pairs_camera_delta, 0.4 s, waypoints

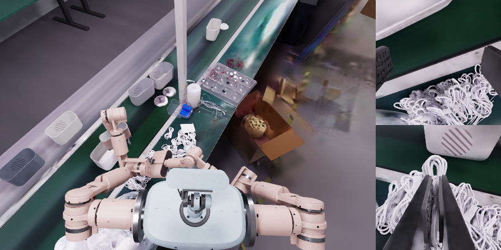R -255 224 1197, -80 15 58, 24 -81 54, 5. L -385 129 1257, -1 52 85, 77 -54 34, 82. Camera 1270, 1 -55 -83

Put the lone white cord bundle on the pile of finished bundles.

R: position x=-28 y=+39 z=+13 rotation rx=-0.2 ry=+0.0 rz=-0.5 grip=-3 | L: position x=+0 y=+0 z=+0
